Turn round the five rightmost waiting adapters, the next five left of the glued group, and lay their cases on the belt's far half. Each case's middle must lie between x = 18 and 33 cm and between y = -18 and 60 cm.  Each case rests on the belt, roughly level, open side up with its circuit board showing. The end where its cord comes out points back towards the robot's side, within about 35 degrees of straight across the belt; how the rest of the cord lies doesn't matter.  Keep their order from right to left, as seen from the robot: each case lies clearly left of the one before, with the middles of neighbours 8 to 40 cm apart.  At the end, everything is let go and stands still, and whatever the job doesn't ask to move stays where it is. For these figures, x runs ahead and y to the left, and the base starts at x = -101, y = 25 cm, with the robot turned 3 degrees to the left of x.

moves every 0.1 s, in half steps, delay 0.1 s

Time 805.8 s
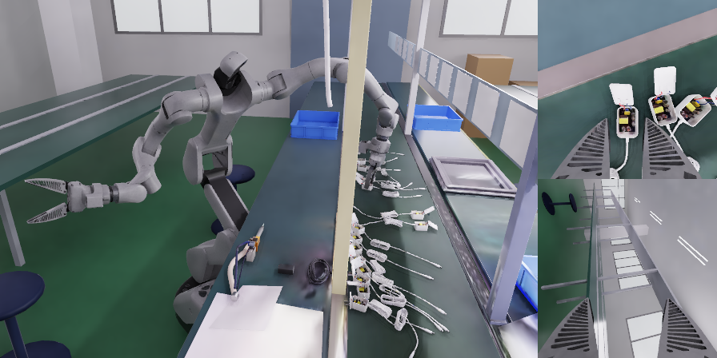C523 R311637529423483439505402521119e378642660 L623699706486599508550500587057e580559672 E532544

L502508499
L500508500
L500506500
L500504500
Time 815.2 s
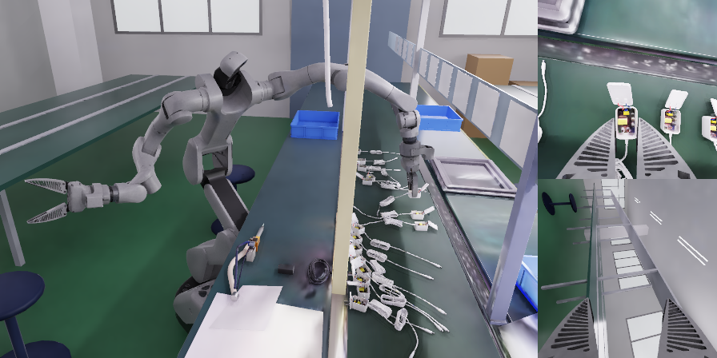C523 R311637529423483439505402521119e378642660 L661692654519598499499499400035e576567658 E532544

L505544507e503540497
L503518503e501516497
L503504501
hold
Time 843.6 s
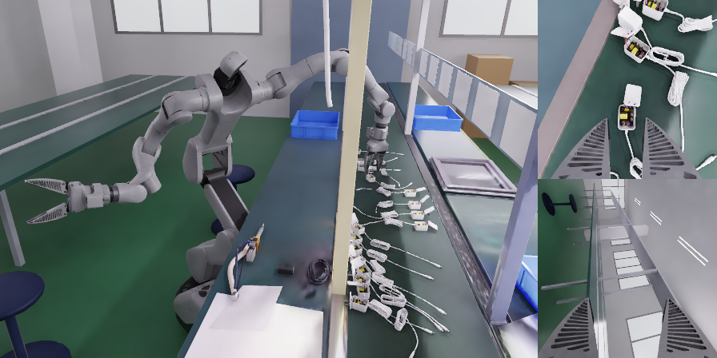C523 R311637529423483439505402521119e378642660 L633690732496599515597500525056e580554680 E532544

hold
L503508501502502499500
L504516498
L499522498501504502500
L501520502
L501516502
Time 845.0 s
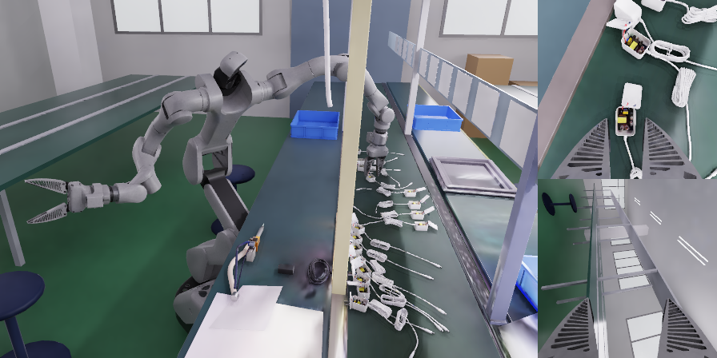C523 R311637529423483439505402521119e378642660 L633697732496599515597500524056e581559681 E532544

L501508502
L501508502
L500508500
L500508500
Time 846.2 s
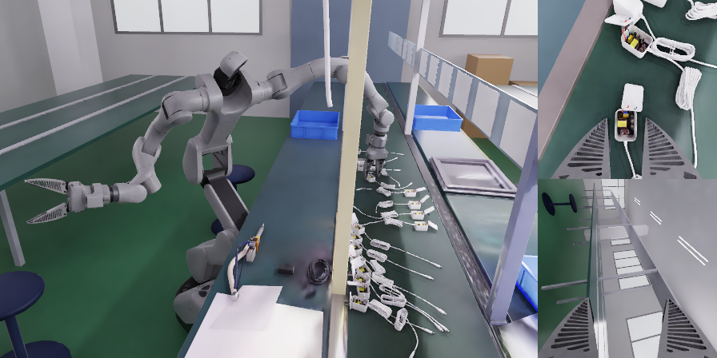C523 R311637529423483439505402521119e378642660 L633700733496599516597500524056e582561681 E532544

L500504500
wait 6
L502500499502502499495
L502500499502502499495
L497500499501500502489
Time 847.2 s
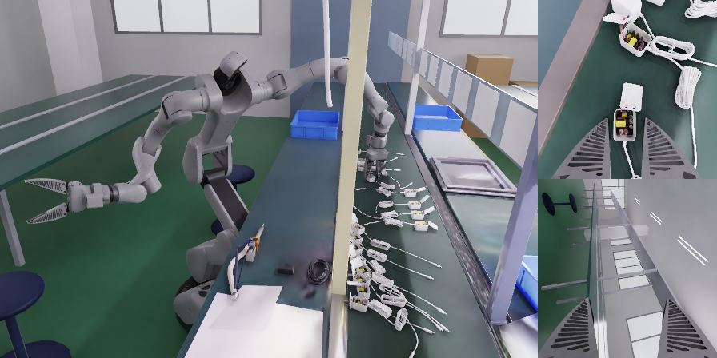C523 R311637529423483439505402521119e378642660 L633701732497599516597499523051e582562681 E532544

L498500501501500502489
L499500503500500500489
L499500503500500500489
L499500503500500500489
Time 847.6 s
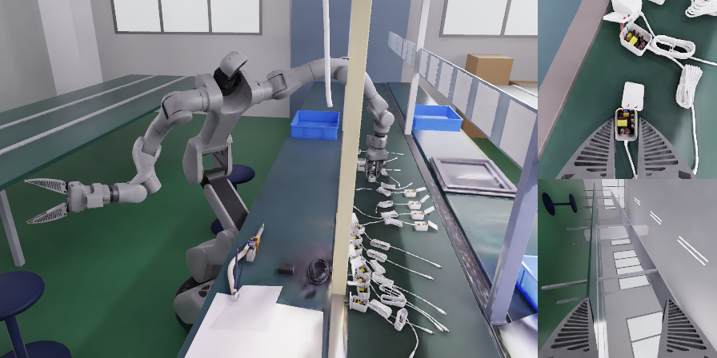C523 R311637529423483439505402521119e378642660 L633701732496599516597500523035e582562681 E532544

L500500500500500500489
L500498500500500500489
L502498499500500500495
L500500500500500500495
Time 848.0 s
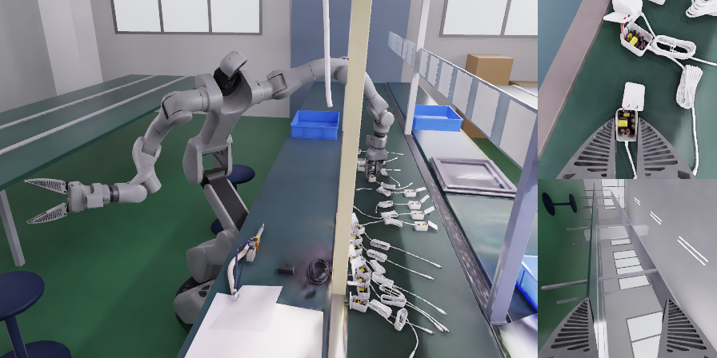C523 R311637529423483439505402521119e378642660 L633701732496599516597500523035e582562681 E532544

L500488500500500500495
L500476500500500500505
L501470497
L500470496
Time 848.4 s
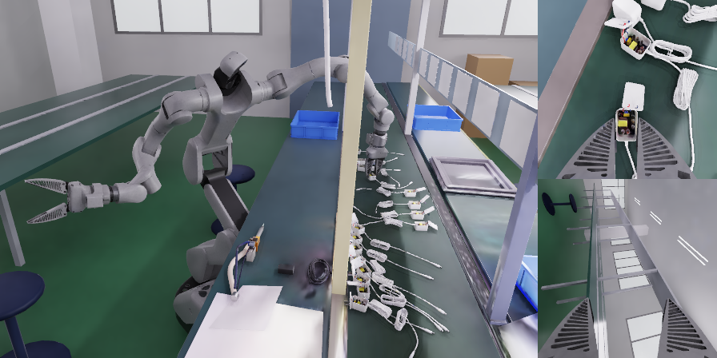C523 R311637529423483439505402521119e378642660 L633697733497599516597500523035e581560681 E532544

L500480496
L506482489
L511480485497502499500
L516476482497500497500
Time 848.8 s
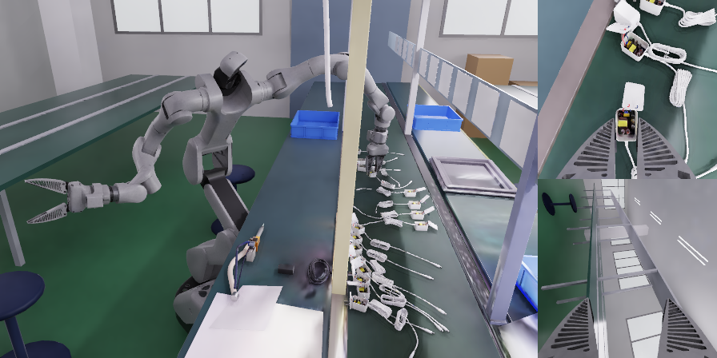C523 R311637529423483439505402521119e378642660 L634693732497599515597500523035e581556681 E532544

L515476480494500496500
L509486485
L509486485
L512482482497500497500
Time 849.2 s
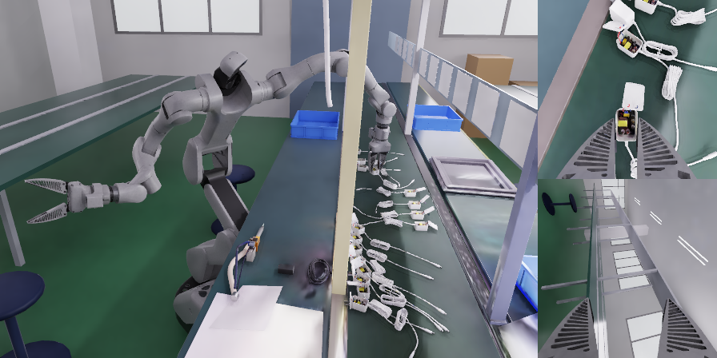C523 R311637529423483439505402521119e378642660 L636690729498599513597499523035e580554681 E532544

L517476480494500496500
L517476480494500496500
L513484484
L514486483
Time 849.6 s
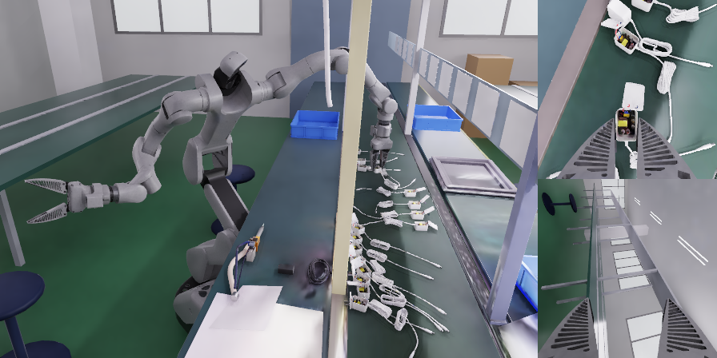C523 R311637529423483439505402521119e378642660 L638685727500599511597497522035e579551681 E532544

L515482480495500498500
L519478479
L519478479497500497500
L515486485
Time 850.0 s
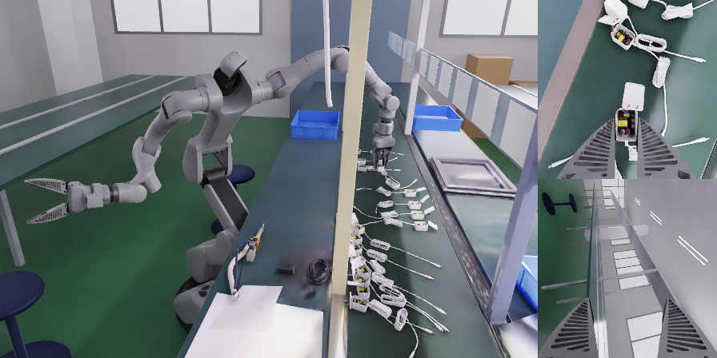C523 R311637529423483439505402521119e378642660 L641682724501600509598497522035e578549681 E532544

L513486484497498497500
L514482481
L517478480495500498500
L520476481
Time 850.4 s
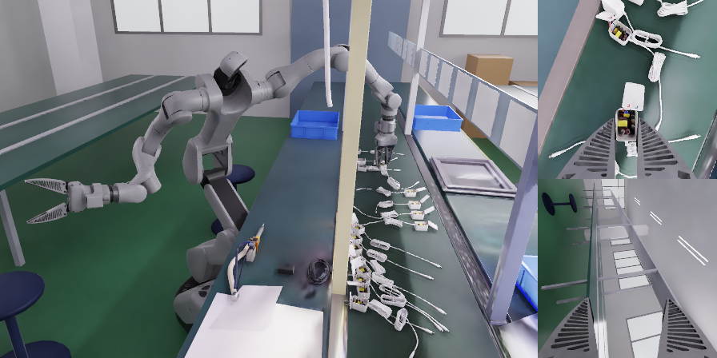C523 R311637529423483439505402521119e378642660 L643679721502600507597496522035e578548681 E532544

L513486486
L513486486497498497500
L514482483e494484507
L515476480497500497500
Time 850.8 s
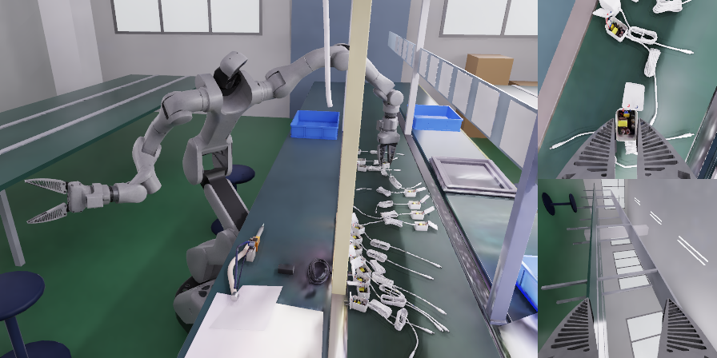C523 R311637529423483439505402521119e378642660 L646675718504600505597495522035e577547681 E532544

L516476482
L514476483497500497500
L516476482
L512484486
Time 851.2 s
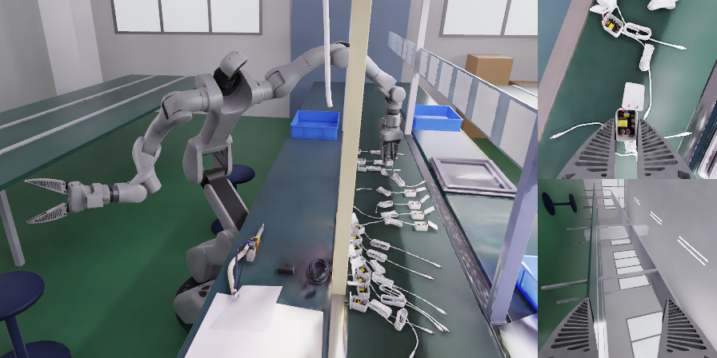C523 R311637529423483439505402521119e378642660 L648672716505600504597494522035e576544682 E532544

L510480489497498497500
L508476488
L508470488495500498500
L508470488
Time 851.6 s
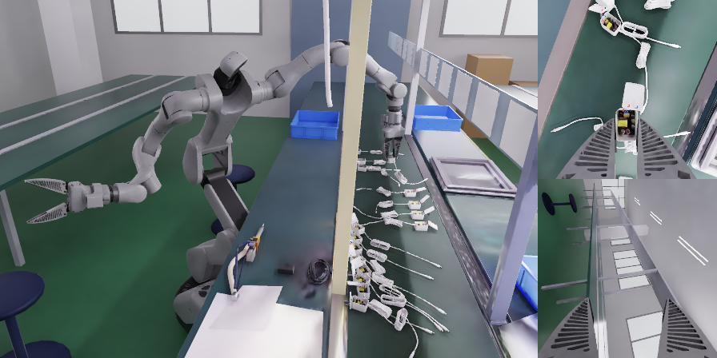C523 R311637529423483439505402521119e378642660 L650667715506600502597494523035e575542682 E532544

L510468487495500498500
L508476488e492482512
L507488491
L503498497
